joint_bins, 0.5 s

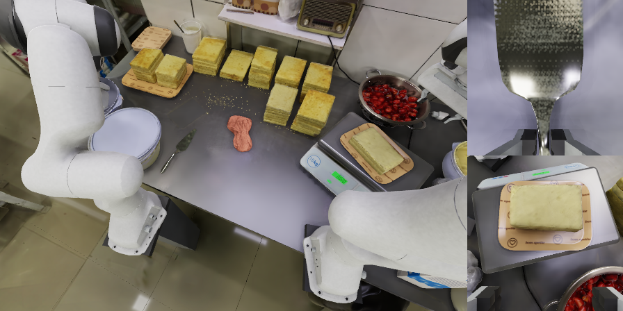R joints -11 -4 -17 -132 2 121 -113, 419 -558 282, -9 11 -99, 78 62 0, 73. L joints 8 44 31 -105 15 96 80, 318 705 112, -86 3 -50, -4 -100 0, 11. Camera -124 -42 802, 46 10 -88, 19 -98 -2

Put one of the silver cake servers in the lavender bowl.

128 128 128 128 128 128 128 249 128 128 128 128 128 128 128 92
